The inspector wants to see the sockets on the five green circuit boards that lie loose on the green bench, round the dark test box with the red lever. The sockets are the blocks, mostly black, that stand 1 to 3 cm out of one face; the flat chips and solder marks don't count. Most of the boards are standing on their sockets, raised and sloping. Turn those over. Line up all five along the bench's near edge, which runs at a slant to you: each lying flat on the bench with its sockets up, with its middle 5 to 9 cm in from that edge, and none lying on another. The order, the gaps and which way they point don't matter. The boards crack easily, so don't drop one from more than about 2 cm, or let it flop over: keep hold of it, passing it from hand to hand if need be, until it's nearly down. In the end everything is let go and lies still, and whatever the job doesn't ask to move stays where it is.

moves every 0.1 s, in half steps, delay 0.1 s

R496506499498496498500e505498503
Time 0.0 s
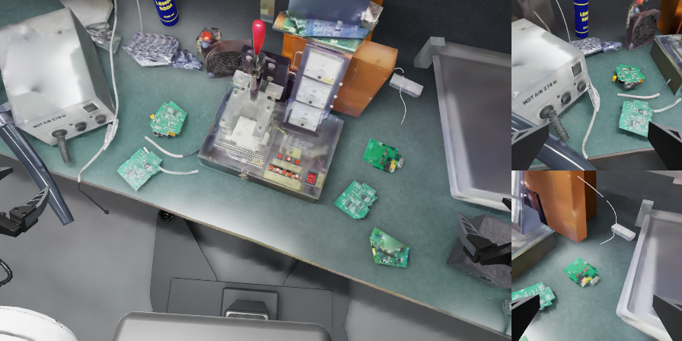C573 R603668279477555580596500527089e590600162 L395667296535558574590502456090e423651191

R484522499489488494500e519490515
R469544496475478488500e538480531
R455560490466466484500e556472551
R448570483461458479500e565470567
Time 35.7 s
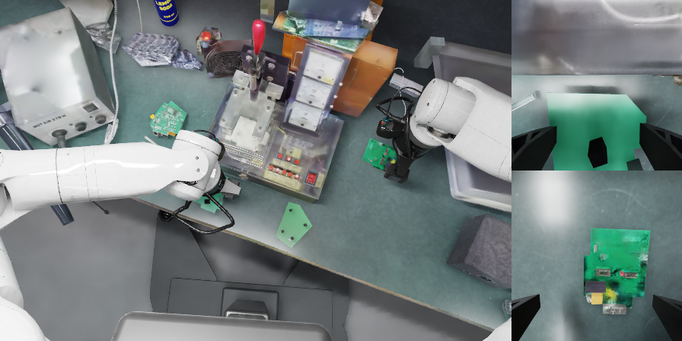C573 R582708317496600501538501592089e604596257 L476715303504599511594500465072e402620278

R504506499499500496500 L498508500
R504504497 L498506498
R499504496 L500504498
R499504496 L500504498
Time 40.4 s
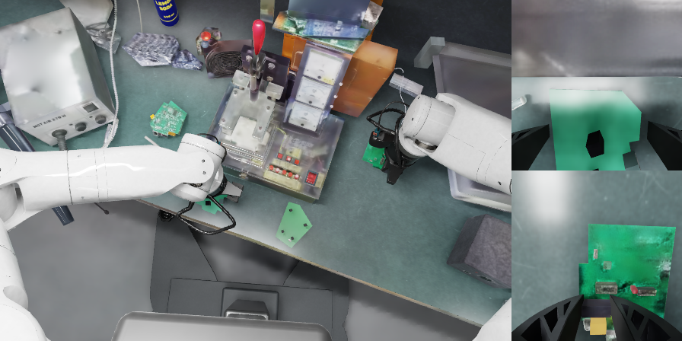C573 R583720316498600501539500592021e601602260 L476720303503599511593501464089e404622278

hold
R495494493 L498490498
R489486486 L496480499
R488486480 L494476503
R488490478 L491476508500502500500
R487492476 L487478507
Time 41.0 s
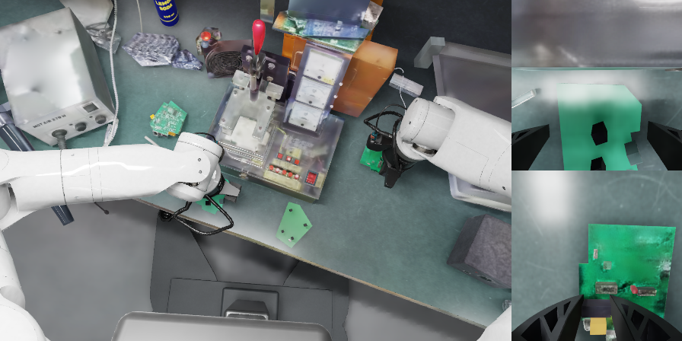C573 R580718312498600501539500592021e603601258 L475717303502599510593501464089e402620278

R488492478 L485480509502504500500
R488494478 L481484510
R485494476 L479488510500504500500
R485494476 L480490512500506502500
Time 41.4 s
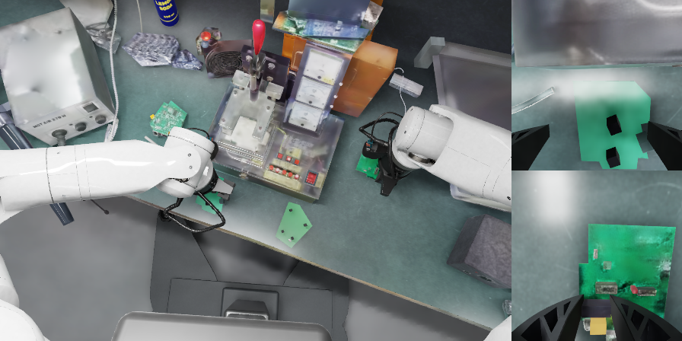C573 R577717308498600501539500592021e605600255 L471714304503599510592501461089e399618277

R485496476 L480490512
R485496476 L479492510500504500500
R485496476 L477494508500506500500
R485496476 L476496511
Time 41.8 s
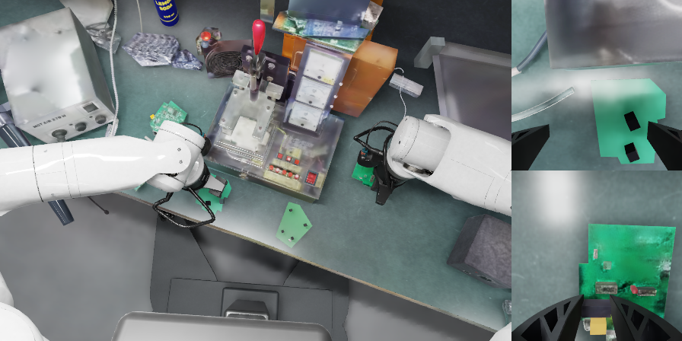C573 R573716303498600501538499592021e606600253 L467712306502599510591502458089e396616275

R485496474 L475498509500504502500
R485498474 L475498509500506502500
R485498474 L477496508
R485498474 L476496511502504502500
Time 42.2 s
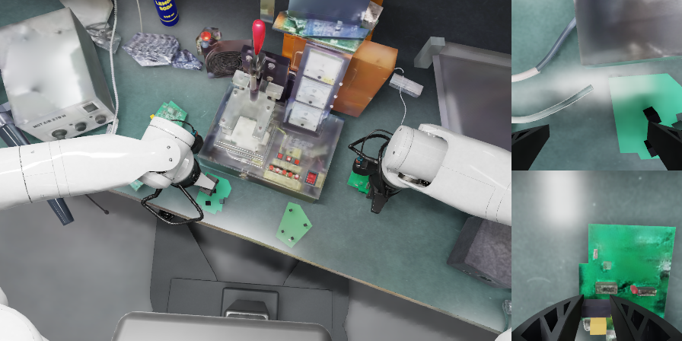C573 R570715298498600502539499592021e608600251 L462712307502599510589503455089e393614274

R485498472 L475498509
R487498472 L477498506500504502500
R487498472e502492498 L477498508500506502500
R485498474e500490500 L478498510500506500500
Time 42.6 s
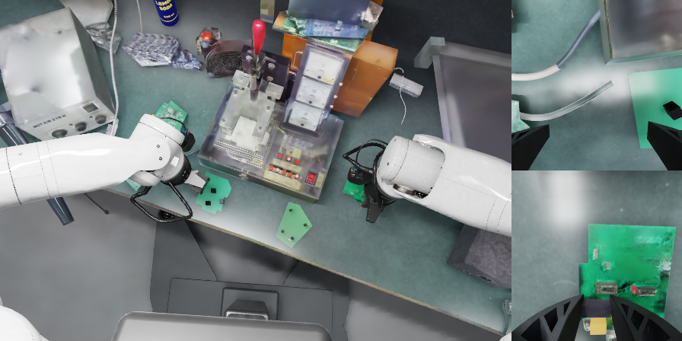C573 R567715293498600502539499592021e609600249 L457711308502599511587504451089e391612272

R487498474 L473500509500504502500
R485498474 L473500509500504502500
R487500472 L475500509
R487500472 L474498511500504502500e492480500
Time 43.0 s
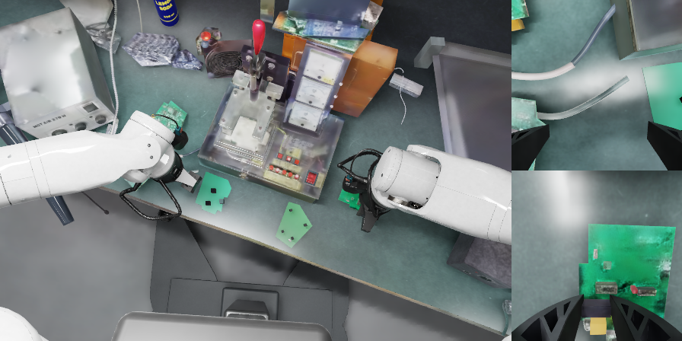C573 R564714289498600502539499592021e609599248 L453712310502599510586504449089e389611270

R485500472 L473498509500506502500e494476501
R485500474e500494502 L474496513500506502500
R485500472e499492504 L472498513500504502500
R487498474 L474498511502504502500
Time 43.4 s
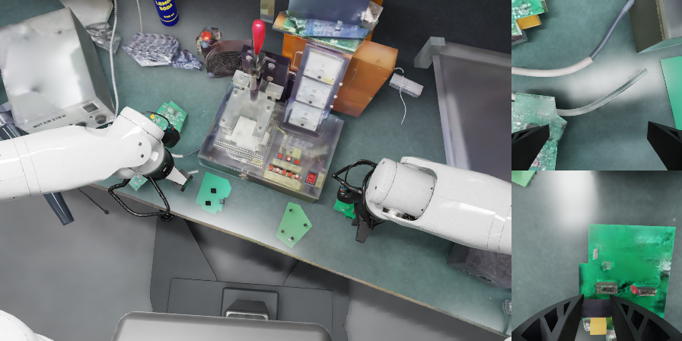C573 R561714283498600502539499592021e610599247 L448711311501599510583504445089e387607269

R487498472 L473498509500504502500
R487500472 L475498507500506502500e496480501
R485502472 L473498509e496476503
R485500474e497496507 L474496513502504502500
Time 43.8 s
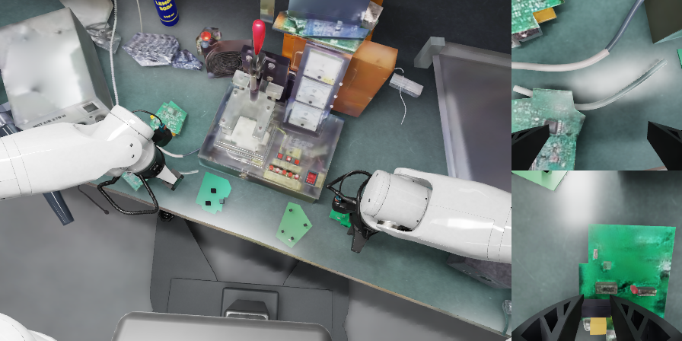C573 R558714278498600502539499592021e610599247 L443711312501599510581505442089e386605268

R487500476e496492511 L476496513500504502500
R493500483 L483498505
R493500485 L485498507500502502500
R491500483 L483498505500504502500
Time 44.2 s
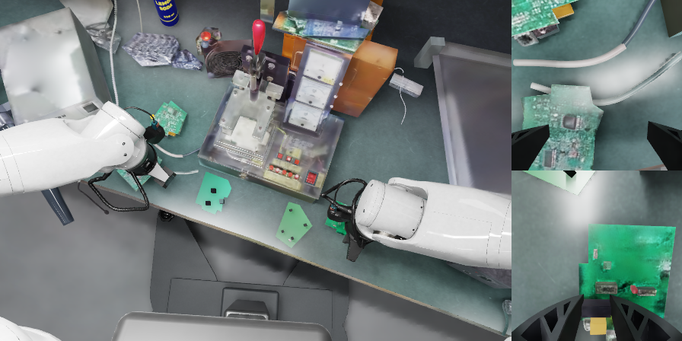C573 R556714275498600502539499592021e609598247 L440711313500599510580506440089e385602268

R490502479 L481498506500504502500e499478504
R493502483e495490515 L483498505e501476508
R493502485e492486520 L486494513502504502500
R495500487 L490496512
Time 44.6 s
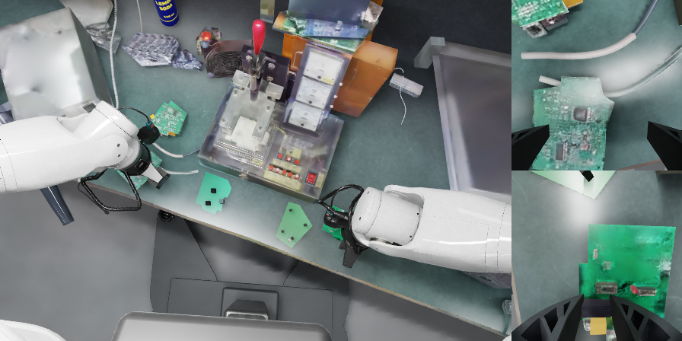C573 R554714272498600502539499592021e609598248 L437711314500599510578506438089e385600268

R495500487 L489500506
R498500490 L491500504500502502500
R498502488e493490516 L490498502e503482507
R498502488e490488520 L490498502e504478509
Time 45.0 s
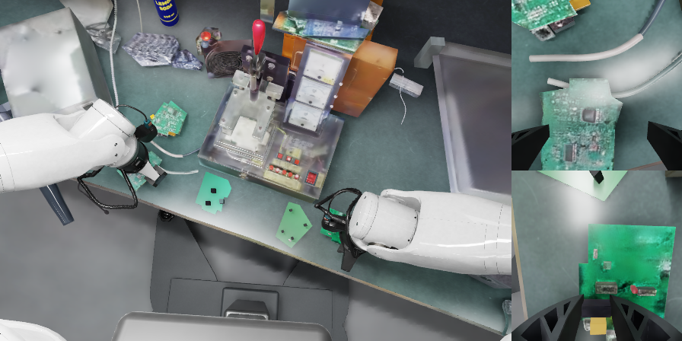C573 R552714270498600501539500592021e608597250 L435711314500599510577507437089e384599268

R499500492 L493496507502502500500
R497502493 L495496507
R497502493 L493498505500502500500
R497502493e490488520 L495498505
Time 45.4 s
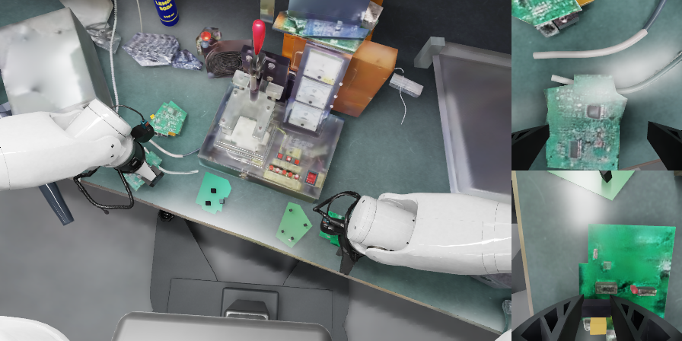C573 R552714269498600502539499592021e607596252 L434711315500599511576507436089e385596269

R497500494e486484523 L493500503e506484511
R501500494 L492500501500502502500e506480511
R499502492 L493496507
R497502493 L497496507
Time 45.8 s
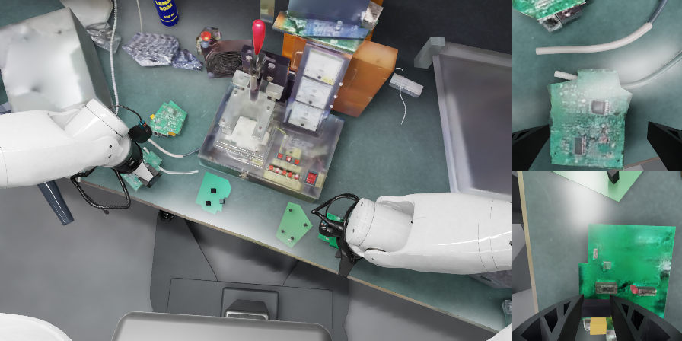C573 R551714268498600502539499592021e605594255 L432711315500599510576507435089e385594270

R496504491e487492519 L495500505
R496504491e486488523 L493500505500502500500
R501502494 L491500506e505486507
R499502494 L493500503e508484509
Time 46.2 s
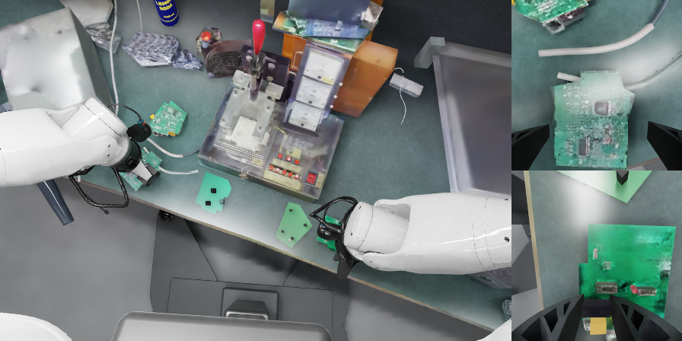C573 R550715266498600501539500592021e604593257 L431711315500599510575507435089e385593270

R499502496 L497498505
R499502496 L501498504
Re495496507
hold
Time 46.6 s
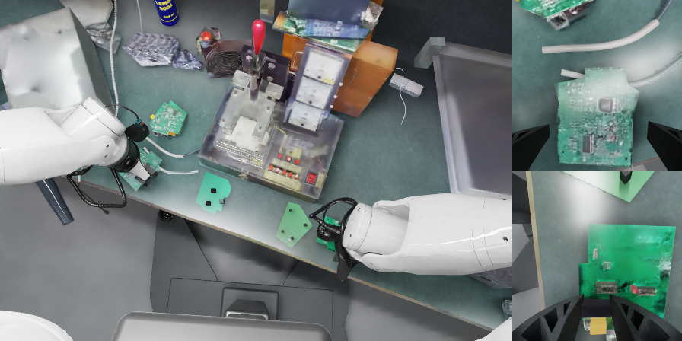C573 R550715266498600501539500592021e604593258 L431711315500599510575507434089e386592271

hold
hold
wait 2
R500504500 L498506500500502500500
R500506500 L498512500
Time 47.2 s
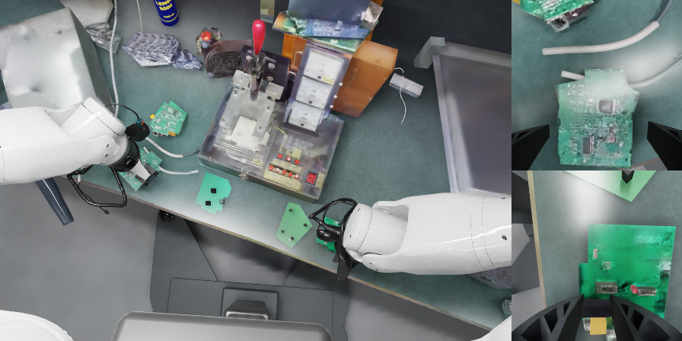C573 R550715266498600502539499592021e603593259 L431711316500599511575507434089e386592271

R500508498 L496514499
R499508496e489498516 L497512496500502502500
R500506498e487496517 L498510498
R502504500 L500510498e508494511
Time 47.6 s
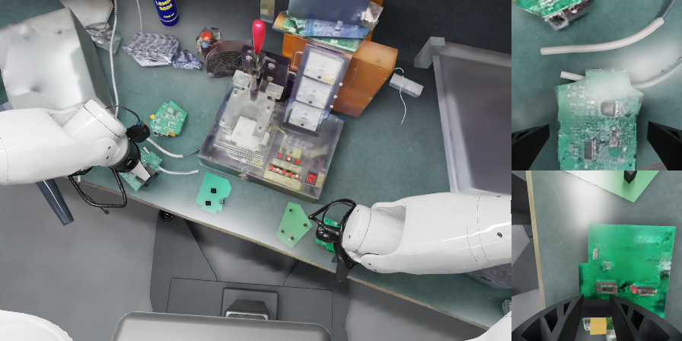C573 R550717265498600501539500592021e602593260 L431713316499599511574508433089e387592272

R500504500 L498510498e510492510
R500506498 L498506500
R500506498498502498490 L498506502
R500506500 L500508500
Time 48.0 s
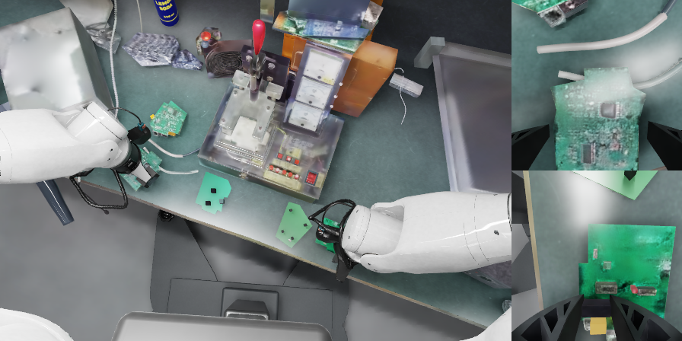C573 R550717265498600501539500592021e601593261 L430715316499599511574508433089e388592273

R498504500 L500508498500502500500
R498504498 L500508498
R498504498e490496512 L498510498
R498506500e490496512 L498510498
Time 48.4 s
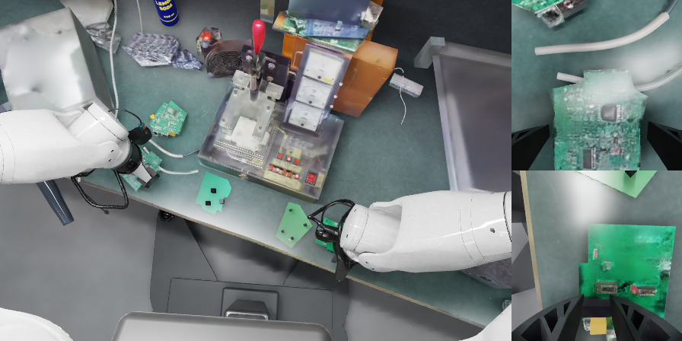C573 R550718265498600501540500592021e600593262 L430716316500599511574508433089e389593274

R502506502 L498510498
R500504500 L500508498
R500504498 L500506498
hold
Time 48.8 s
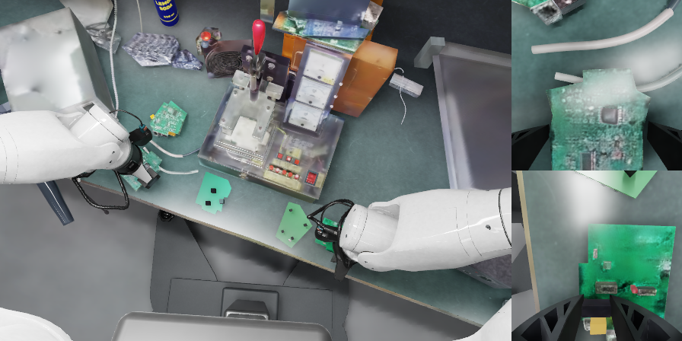C573 R550719266499600501539500592021e599593263 L430718316500599511574508433089e389593274

hold
hold
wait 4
R500500500500498500540 L500500500500500500474
R500500500500498500540 L500500500500500500474
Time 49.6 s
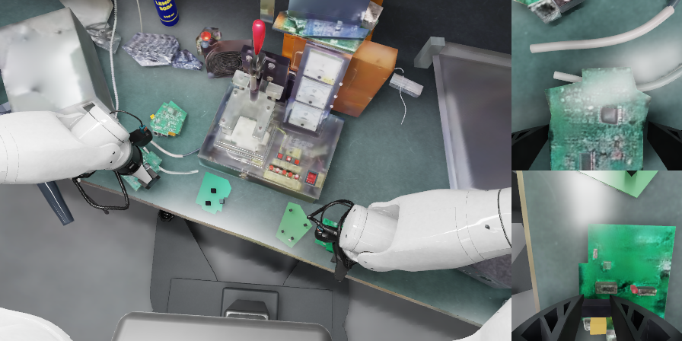C573 R550719266499600501539500592032e599593263 L430718316499599511574508433078e389593274

R500500500500500500540 L500500500500500500486
R500500500500500500538 L500500500500500500488
R500500500500500500524 L500500500500500500488
R500500500500500500510 L500500500500500500488
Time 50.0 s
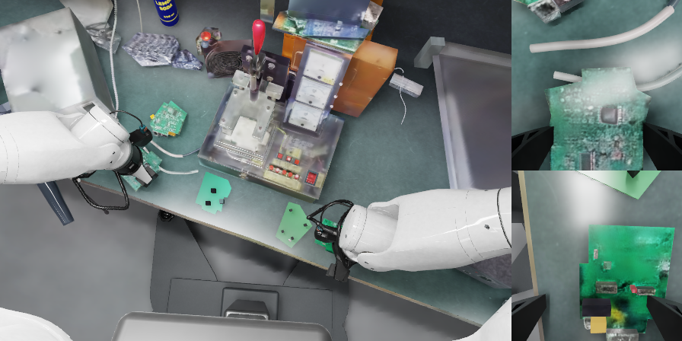C573 R550719266499600500539500592084e599593264 L430718316499599511574508433076e389593274

hold
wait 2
R493488505500502502500 L504488499
R486476511499502504500 L508476499500500498490
R468462524497506519500 L520462496497500482490
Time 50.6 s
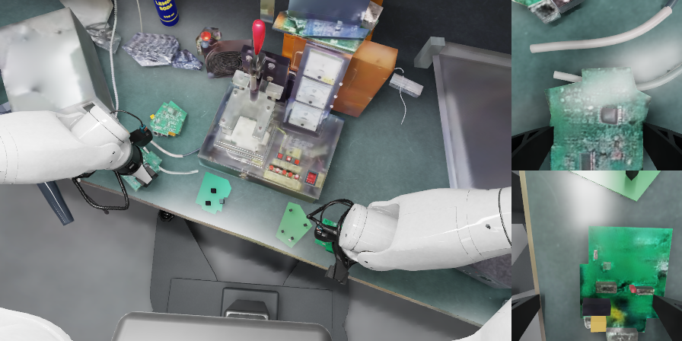C573 R549718266498600500540501592089e600592263 L431717316499599511573508433076e389593274

R456456535495512529500 L530454496494500471490
R453456541496514531500 L528450499496498466490
R449456544496514533500 L534452496495498462490
R449456542494516536500 L533454494495498462490
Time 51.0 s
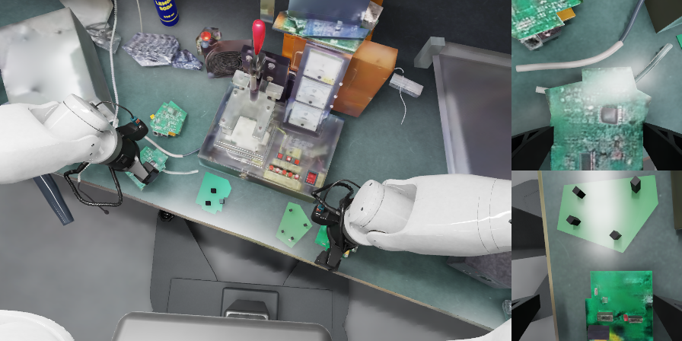C573 R538708272473596496545516588089e603587258 L439707314525597506572485432076e383590266

R449456542494516536500 L532456496495498462490
R450458540494516534500 L534458496495498462490
R448458538494514534500 L533458494495496464490
R448460536494514536500 L537458493493498463490
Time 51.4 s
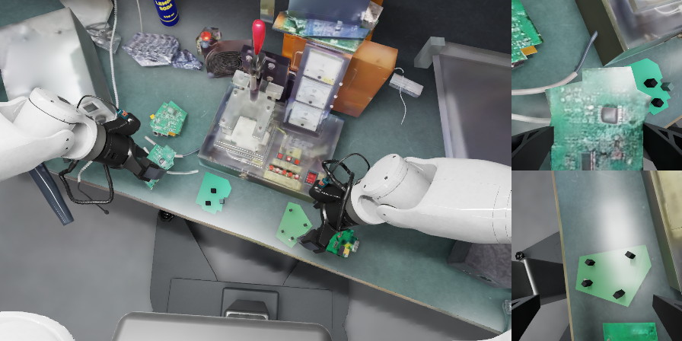C573 R526699280449586495548534581089e606587254 L447698311551586502565463434076e379590261

R449462532494516536500 L538458495493498463490
R450462528492516534500 L538460495493498463490
R448462526492514534500 L539460491493498463490
R448464528494514534500 L539464491493498463490e499520496
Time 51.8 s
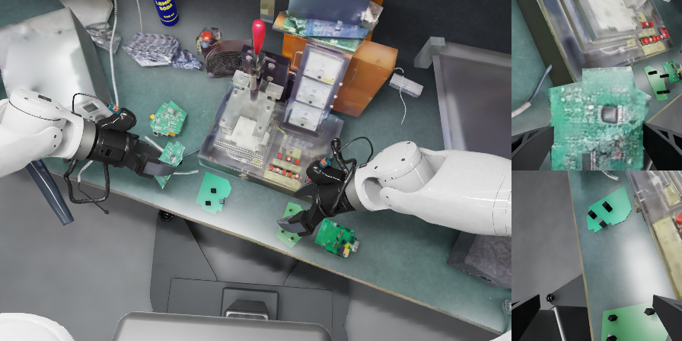C573 R515691286427569498546550573089e606591254 L456688310574568498551442436076e379591259

R448464526492514536500e498532502 L541464490493500463490
R447464522492514536500e498534502 L539466489493498463490
R449464522492514534500 L543464490493500463490
R449464520492512534500 L543466490491500463490
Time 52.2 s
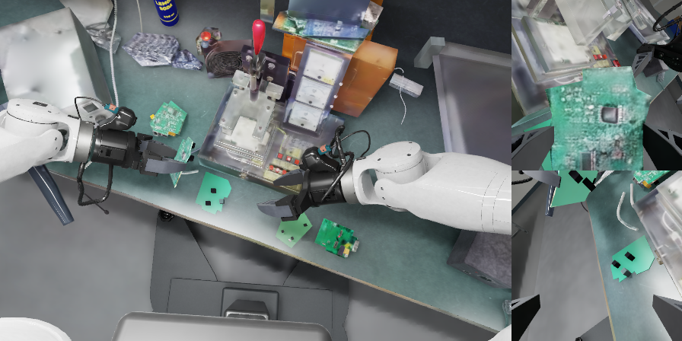C573 R504683291412547503538565566089e605597255 L465680308590544496532427439076e380595261

R447462520494514536500 L545466490491500463490
R448464518492514536500 L545468490493500463490
R448466516492512536500 L545466490493500463490
R454470515494512532500 L543470490492502467490
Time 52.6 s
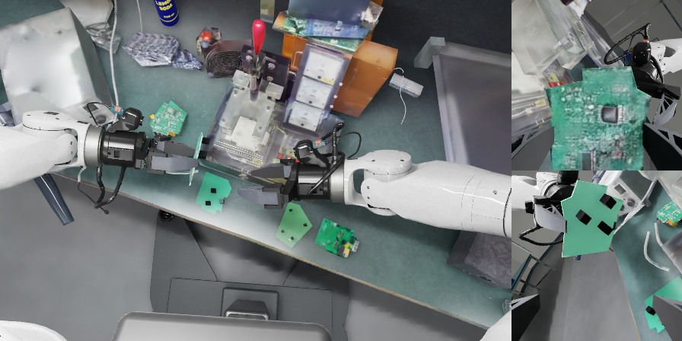C573 R493674296403522512525577559089e602603258 L475671307599516495510418443076e383601266

R457472512493510528500 L539474491492502469490
R462472513493508526500 L537476493494500471490e519540513
R464472515495510525500 L535476493495500472490e518540509
R472478513497506517500 L530480496494500481490
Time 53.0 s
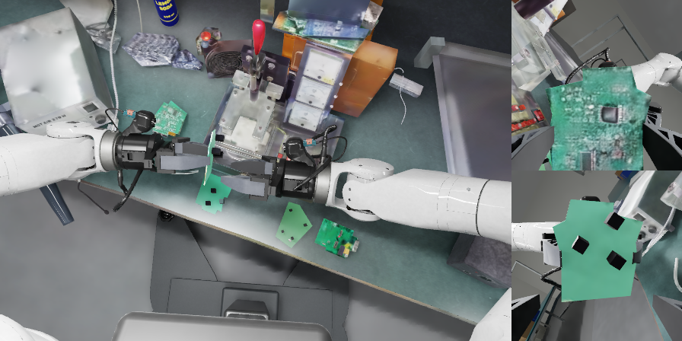C573 R485668299402503519513583554089e599609261 L482665306600494494491416446076e387607269

R479484510499502506500 L524486498496500491490
R490490510 L512490500
R496496503 L506494499
L502496500
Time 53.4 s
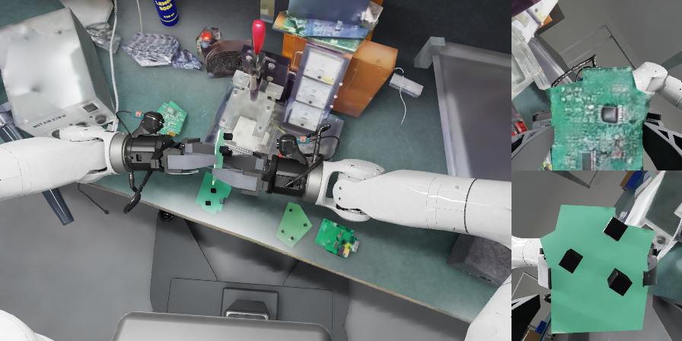C573 R483667300402501520511584553089e598612262 L485664305599490494488416448076e388609270

L502496500
hold
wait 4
R500500500500500500471
R500500500500500500471
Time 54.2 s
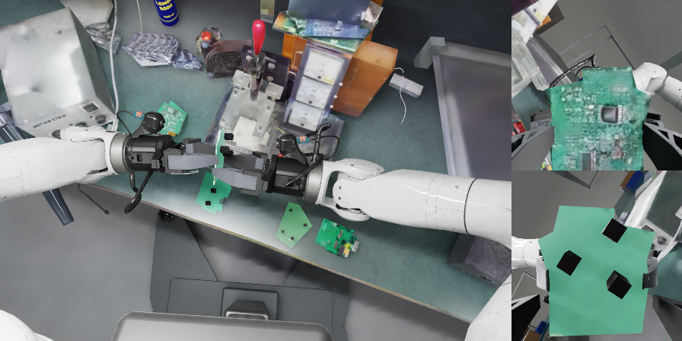C573 R482666300402501520511584553076e597612262 L485663305599490494488416448076e388609270

R500500500500500500484
R500500500500500500488
R500500500500500500488
R500500500500500500488
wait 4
L500500500500500500515
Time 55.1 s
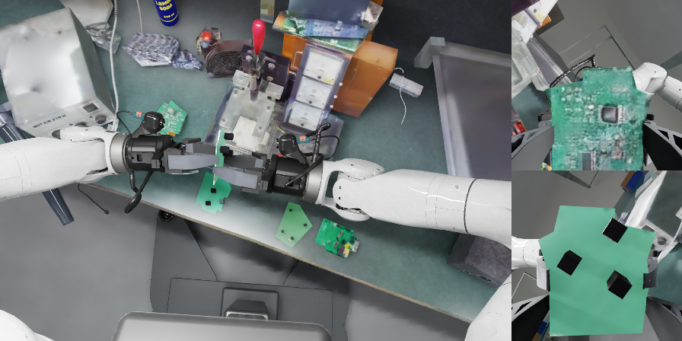C573 R482666300402500520511584553073e597612262 L485663305599490494488416448076e388609270

L500500500500500500515
L500500500500500500510
hold
hold
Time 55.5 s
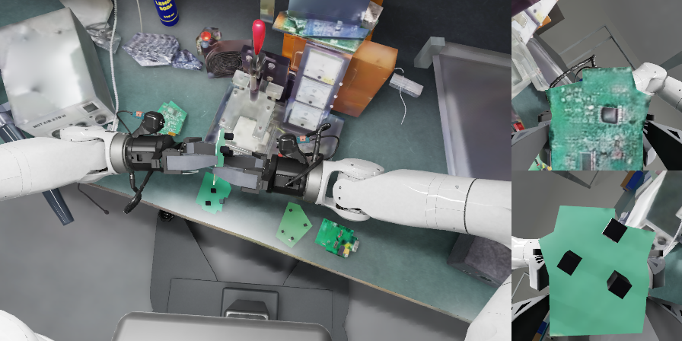C573 R482666300402500520511584553073e598612262 L485663305599490494488416448089e388609270

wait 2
R503506495498500498490 L493508505
R506514489497500496490 L484516513500500502500
R508518486497500494490 L483520515499500504500
R508520486496502491490 L484522513498500509500
R506520487496502489490 L486524513498498513500
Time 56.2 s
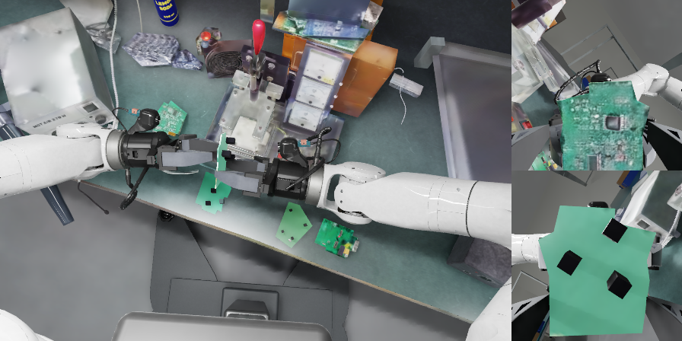C573 R484670298402505521516584551073e598611261 L482666308600492494490415448089e389609270

R506516487496502489490 L485522515499498514500
R506516487495502487490 L483520517499498514500
R506516487495502487490 L483522517499498516500
R506516487495502487490 L483522515499498516500
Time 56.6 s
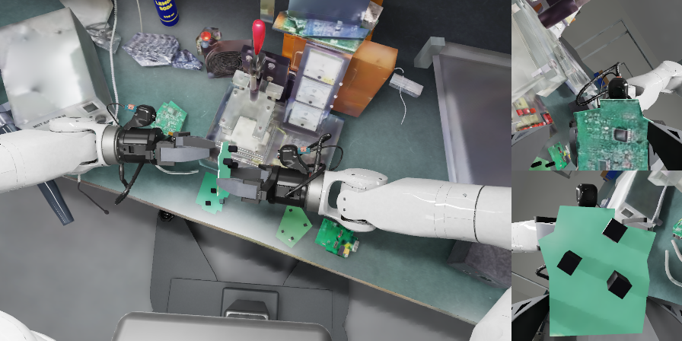C573 R484673296403514522523584548073e600609260 L480670311600501496498414448089e388608270

R506518487493504485490 L483522517499498514500
R506516489493504485490 L483522517499498514500
R504514489495502487490 L483522517499498516500e495498493
R504516489495502487490 L483520517499498516500e493496493
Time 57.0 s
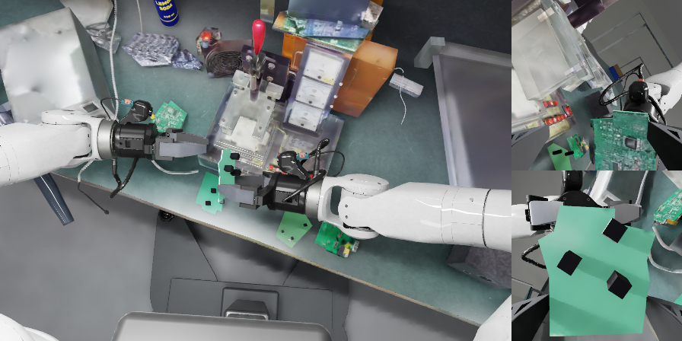C573 R486678294406526524534583544073e601607259 L476674314599512497508414449089e388606270

R506518487493502487490 L483520517499498516500
R506516489493502487490 L483522517499498516500
R506516489495504485490 L481520518499498516500
R504516489495504485490 L481522518499498518500
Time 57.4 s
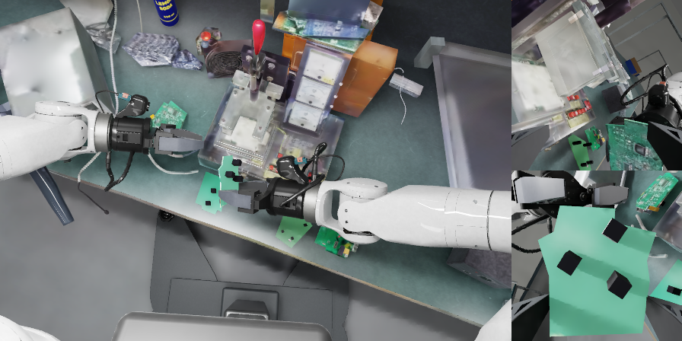C573 R487682292410537524544581540073e602606259 L473678318597523498519415450089e387605270

R504516489493502485490 L483520517499498518500
R504518489495502485490 L483520517497498519500
R504516489495502485490 L483520515497498519500
R504516487493502485490 L485520515499498518500
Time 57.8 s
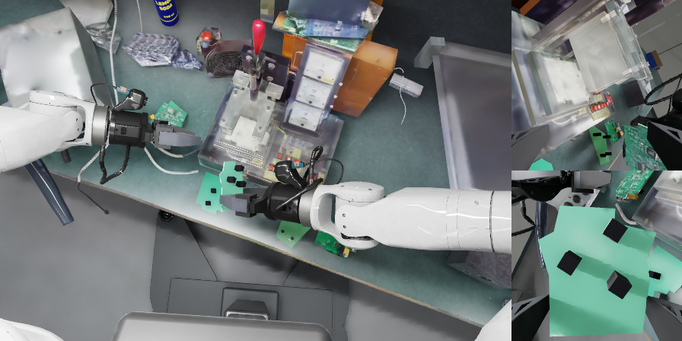C573 R488687289417550525555576534073e601604259 L470683322593537500533419452089e387602270

R502516489493502485490 L485520515499498518500
R502518489493502483490 L485520515497498519500
R504518489495502483490 L485518515498498521500
R504516489495502483490e495502507 L486518515500498520500
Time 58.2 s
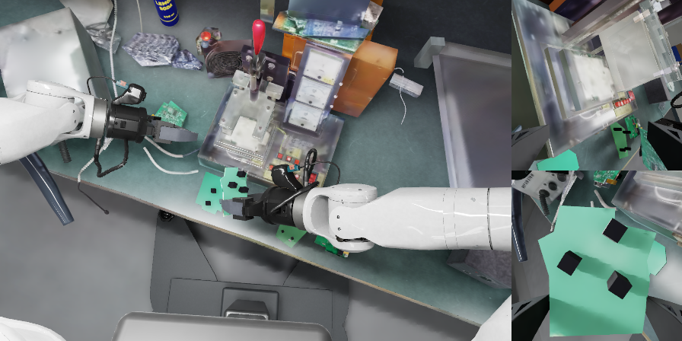C573 R489690288423560524564571529073e600603261 L466686325587548501543423453089e387600271

R504518489493502483490 L486518515500498520500
R500514492493504485490 L484520513498498521500
R502516489493504483490 L486518515498498521500
R500516492495502483490 L487518517498498523500
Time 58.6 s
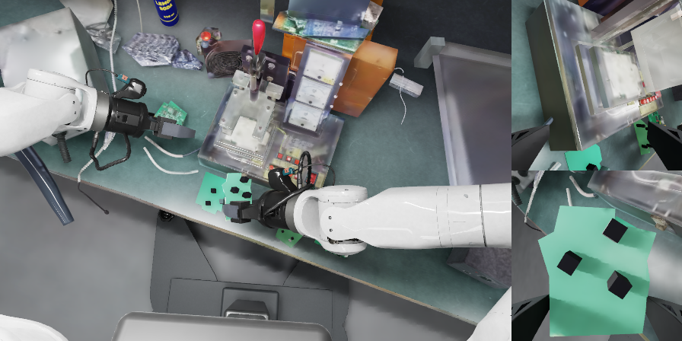C573 R491696286434572523575562522073e598603264 L462691329578563503557431455089e387598271

R501516494495502483490 L486516515498498523500
R503516495495502483490 L488516514498498523500e505500505
R503516495495502483490 L486518515496498523500e508502509
R503516495493502483490 L488518514498498521500
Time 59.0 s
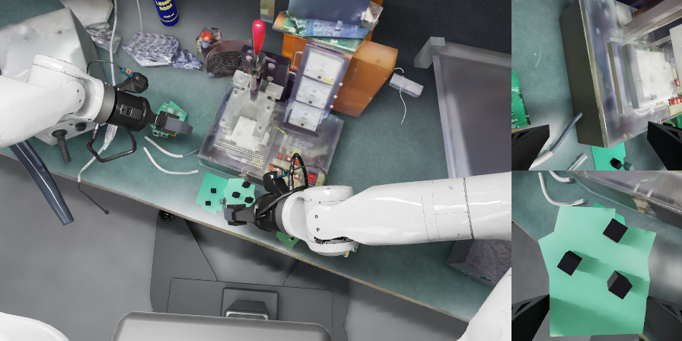C573 R492700284445581520584552518073e594604268 L459694332566575503569441458089e388597273

R504516497492504481490 L487518517499498525500
R504518501494504481490 L485516517499498525500
R502516500495502483490 L489514516499498525500
R504518499494504481490 L487518517497498527500
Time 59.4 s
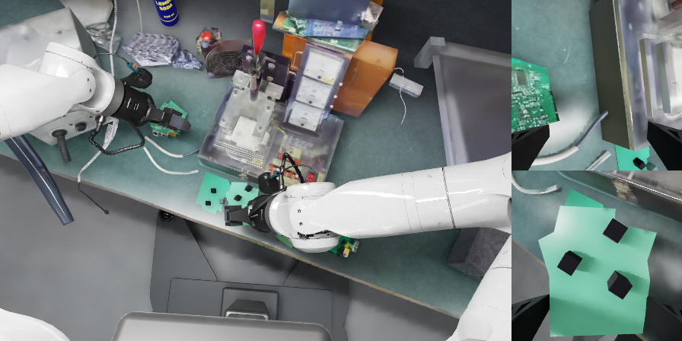C573 R494704283458589517591540513073e588604273 L455698336550586504580455461089e391596276

R504518499492504481490 L489516516497498525500
R502518498493502483490 L487514517499498525500
R500510500498500488490 L491510508499500514500
R500510500496500491490 L493508507498500513500
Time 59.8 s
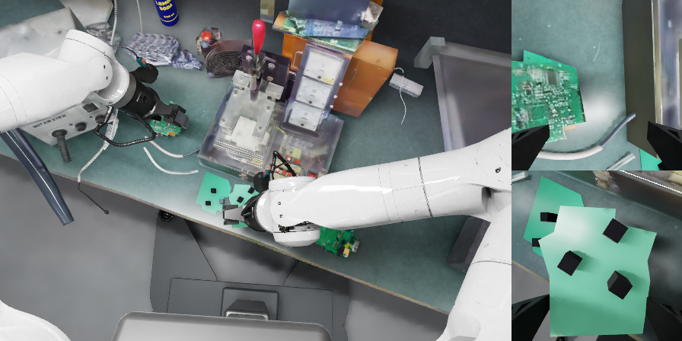C573 R495708283470594514595529509073e582605277 L453701339537593503586467462089e396595281

R504512501495504487490 L485514509497498519500
R505512503495504487490 L490512510498498521500e531484527
R500510500496502489490 L491512508499500518500e533482524
R500508502497500493490 L494506509500502512500
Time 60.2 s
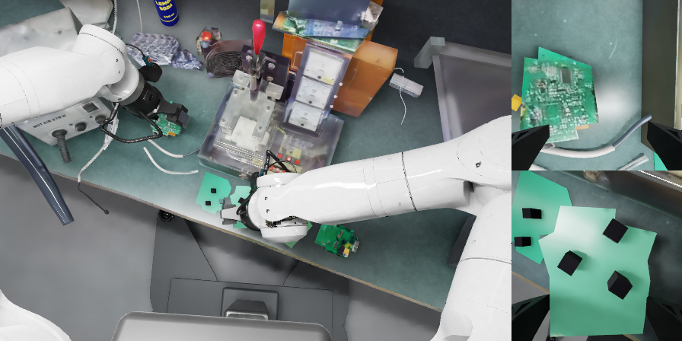C573 R496710283478597511598521506073e578606279 L451703340526597502590476465089e399594284

R498508500497500493490 L494506509500500510500
R502508502496502491490 L489508508499498514500
R500508500497502493490 L491508506499498514500
R502508502499502492490 L493508505498500513500e530486517
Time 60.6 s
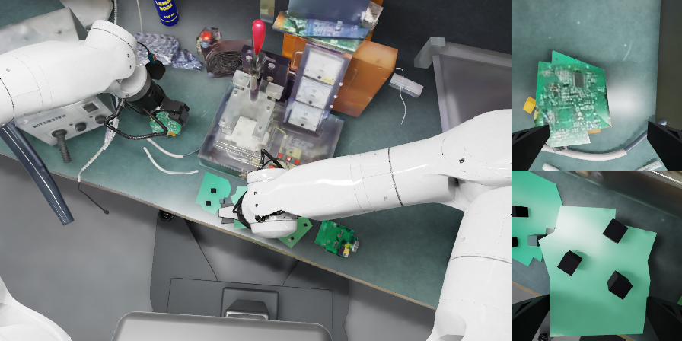C573 R497712283485599508599514504073e574607281 L449705342516599502593485466089e404592287

R502506502499500492490 L493508503498500511500e530484517
R500506502497500494490 L493504507500500510500
L495502505501500508500
R500504500499502496490 L494504503500500508500
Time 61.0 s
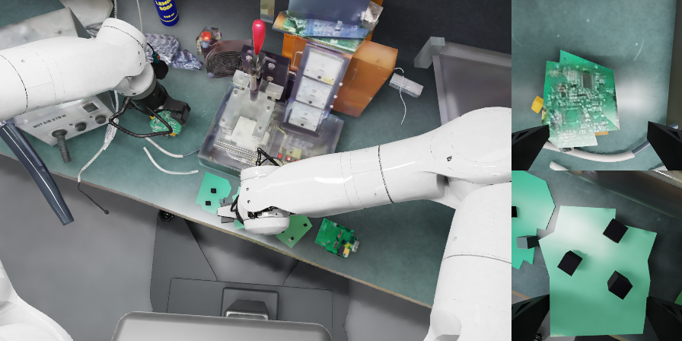C573 R497713284489599507599510503073e571607282 L448706343510599502594491466089e409591289

R500504500499502494490 L494506503500500508500
R500504500497500494490 L495506505500500508500e527490513
R500506502497500493490 L493508503498498509500e531488515
R500506502499502494490 L493502507500500510500
